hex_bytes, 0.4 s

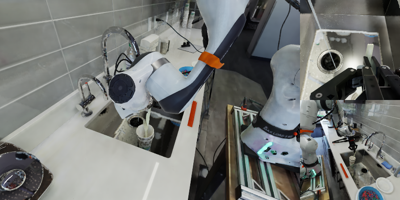R 23 415 520, 23 68 70, 95 1 -32, 8. Camera 685, 3 60 80, 100 -6 0

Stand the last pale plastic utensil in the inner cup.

57F809913800800800FED
